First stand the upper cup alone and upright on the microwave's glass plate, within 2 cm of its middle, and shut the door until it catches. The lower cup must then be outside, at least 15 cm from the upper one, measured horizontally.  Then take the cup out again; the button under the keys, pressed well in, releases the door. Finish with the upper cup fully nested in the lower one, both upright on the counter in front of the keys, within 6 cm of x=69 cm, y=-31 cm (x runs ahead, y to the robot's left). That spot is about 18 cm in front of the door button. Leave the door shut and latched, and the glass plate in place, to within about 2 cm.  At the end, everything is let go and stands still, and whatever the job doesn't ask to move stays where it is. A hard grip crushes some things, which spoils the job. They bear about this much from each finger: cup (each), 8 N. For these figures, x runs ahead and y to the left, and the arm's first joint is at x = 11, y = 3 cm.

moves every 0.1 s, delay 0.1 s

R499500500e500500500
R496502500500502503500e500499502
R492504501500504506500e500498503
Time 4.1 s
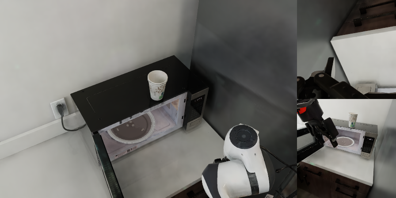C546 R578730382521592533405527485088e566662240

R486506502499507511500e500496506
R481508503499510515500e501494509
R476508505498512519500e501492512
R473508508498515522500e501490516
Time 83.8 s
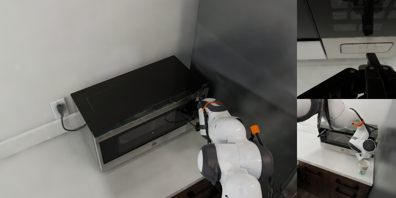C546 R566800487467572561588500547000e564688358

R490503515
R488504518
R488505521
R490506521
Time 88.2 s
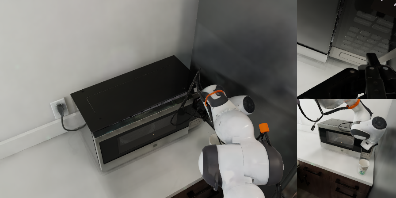C546 R567770482464576554566480573000e561671346

R499450469501475484500
R495454475501475484514
R490458480502475484510
R484463489502475484519
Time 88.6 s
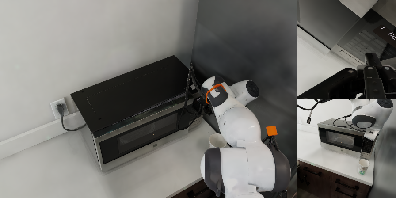C546 R565754478463580547544470585007e561665339

R479466498503475483510
R477468505503475483523
R476470509503475483514
R477471512502475483527
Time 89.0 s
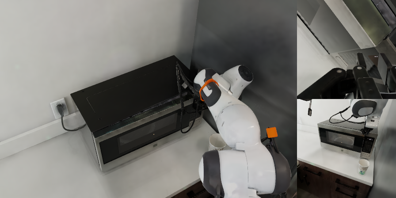C546 R556742478465584541518463591027e559663336

R479472515502475483518
R480474518503475483527
R480477521503475482521
R482486526503475482525
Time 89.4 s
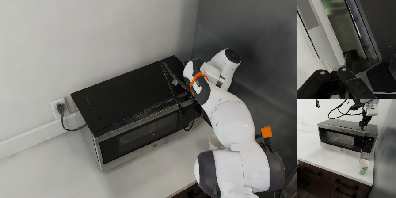C546 R544730481469588535488459591060e556665339

R484494529503477483516
R492502527502482487513
R498510526502485489519
R503513523501488490512
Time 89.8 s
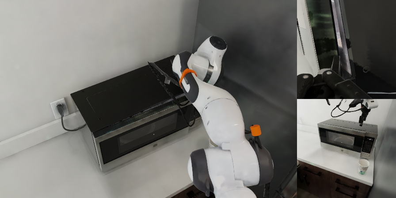C546 R537728486472591532469460586077e553670344

R505513521501489491510
R506511518501491492500
R507508515501492494500
R508507513501493494500
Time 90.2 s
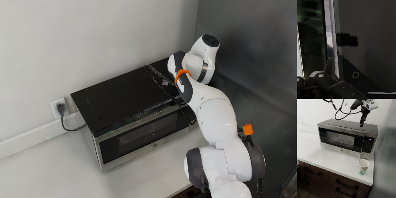C546 R535731491475592531459461583088e552677350

R508506512501493494500
R509506511501493494500
R509507511501493495500
R511506508501495496500
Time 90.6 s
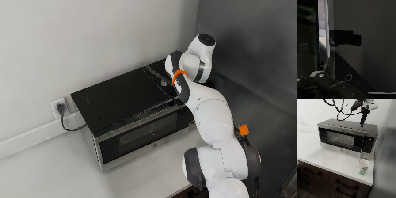C546 R533732494477592530455462581088e551680353

R513504506501496496500
R514503504500497497500
R514501503500497497500
R515501502500497497500
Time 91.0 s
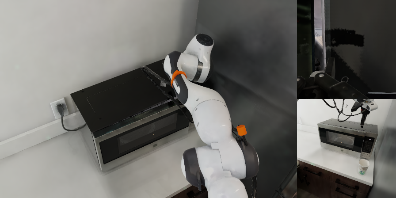C546 R532733495477592530453462580088e551683354

R515501502500497497500
R512502502
R507502501
R502501501
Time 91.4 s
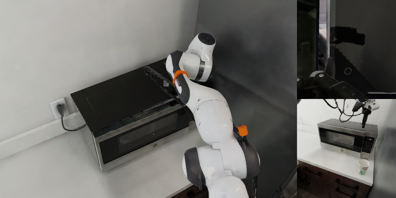C546 R536734495479593530450463579088e552684355

hold
R497499500
R498499499
hold
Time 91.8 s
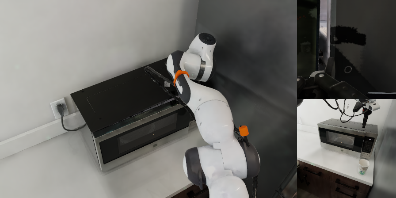C546 R536734496479593530450463578088e552684356

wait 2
R499509502
R498515504
R498518505
R499519504
R499516504
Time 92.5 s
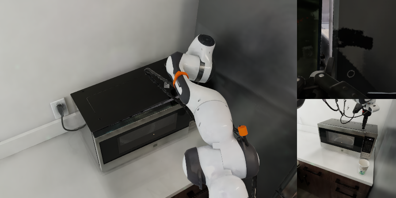C546 R536737496479594528449465579088e552685356

R499512503
R499511501
R500510499
R499510498
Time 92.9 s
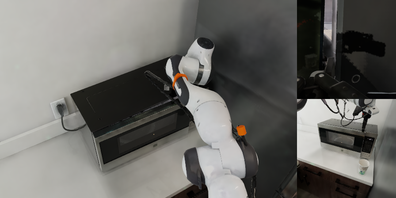C546 R536741496479594528449465579088e552686357

R500509496
R499507495
R499503495
R498500495
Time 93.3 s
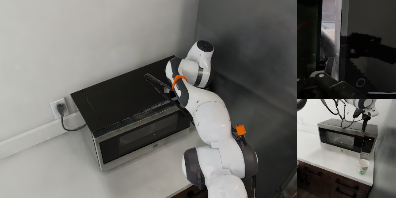C546 R537744496480594528449465579088e552686357

R498497495
R498497495
R498497495
R498499493
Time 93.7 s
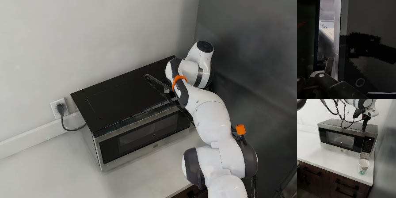C546 R537744497480593530449464578088e552686357

R499504492
R501509493
R502511496
R502509499
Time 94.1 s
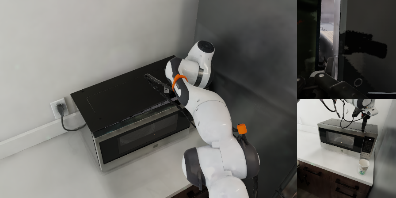C546 R536742495479593530450463578088e551683355

R501505500
hold
R499499502
R499498503
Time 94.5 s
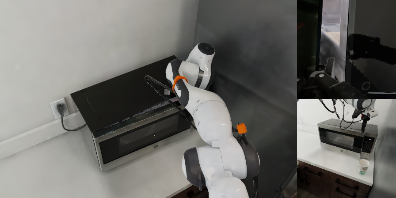C546 R536745495479593530450464579088e551682354

R499498503
R500498503
R500498503
R500499502
R500500502
hold
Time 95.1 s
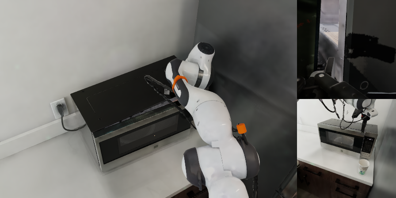C546 R536744495479593530450463578088e551682354

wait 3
R506503487
R512505474
R511505473
R508502459
R504500448499499502500
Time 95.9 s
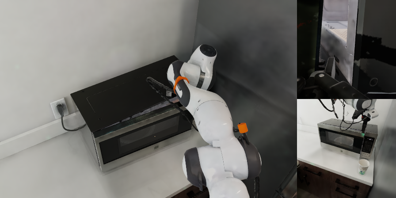C546 R539745493479593530450463578088e551679352

R501498438
R499498446
R498499442498499502500
R496500440498499502500
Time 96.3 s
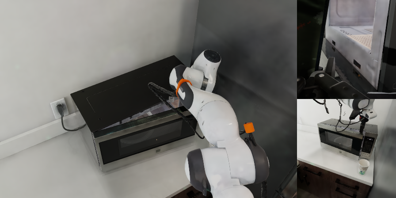C546 R540745483478593530450463579088e552670344

R496501436
R495501444
R493500442499498502500
R492500440499498502500
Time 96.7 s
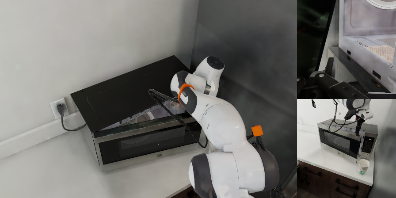C546 R540745471477593528451464579088e553662335

R491500436499498502500
R492500446
R490500444499498501500
R489500443
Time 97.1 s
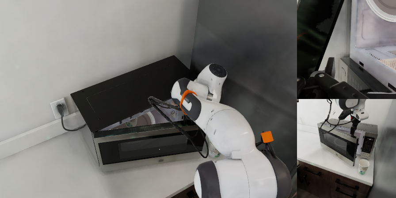C546 R538745459474593526452464580088e554656325

R487501439499498500500
R489501448
R487501446499498499500
R485500445499499499500
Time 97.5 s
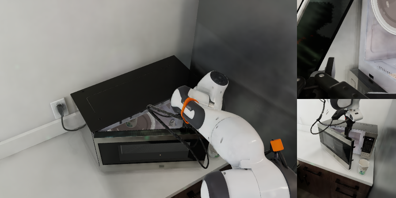C546 R535745446471593524451464580088e557652315

R482500442499499499500
R485500451
R482500450500499499500
R480500449500499499500
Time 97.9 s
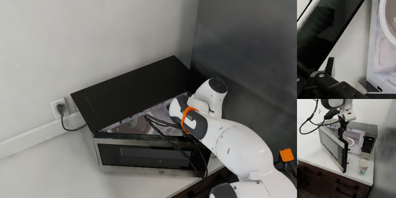C546 R530745436470593522451465580088e559649307

R477501447499499499500
R481501455
R479500455500500499500
R477500454500500499500
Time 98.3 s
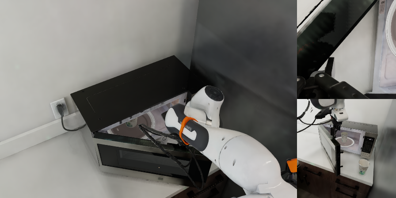C546 R524745425468593520451466580088e561648299

R474501451500499499500
R479501458
R476501459500499499500
R474501460
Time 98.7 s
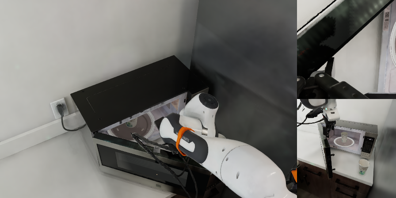C546 R517745415466592518450466580088e562647292

R469501459500500499500
R475501465
R473501466500500500500
R470501466
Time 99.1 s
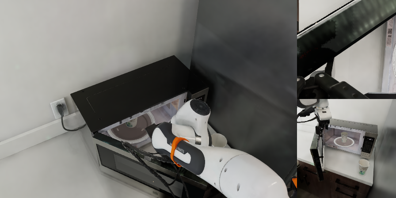C546 R508745406465592516450467580088e563647287

R465501465500500501500
R471502470
R467502471499500501500
R465502473499500501500
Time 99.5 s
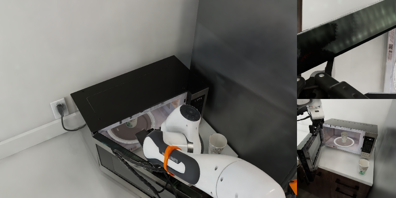C546 R498745399464592514449468580088e563647285

R462501474499500501500
R468502478
R470502481500501501500
R473503486500501501500
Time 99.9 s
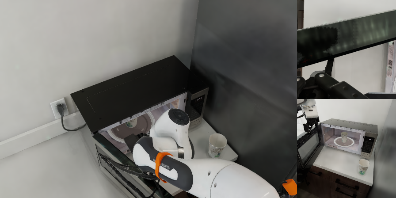C546 R488745394463592512449469580088e562647284

R476503488
R479504491500500501500
R481505493
R484505495
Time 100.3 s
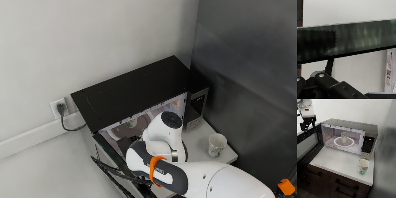C546 R481744390461591511449468580088e561647284

R485504496
R485503496499501500500
R484502496
R484502496
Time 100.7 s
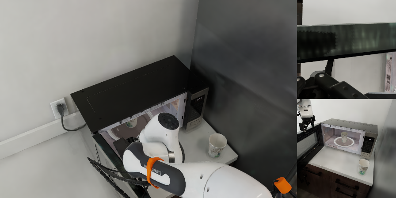C546 R479745390460591511449468580088e561647285

R486503496
R489503497
R492503498
R494503498
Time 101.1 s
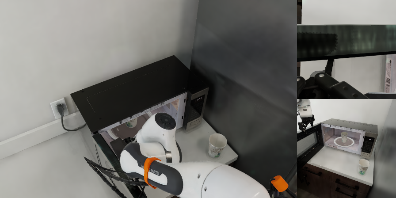C546 R477745389460591510450469581088e560647285

R495503498
R495502498
R495502498
R497502499
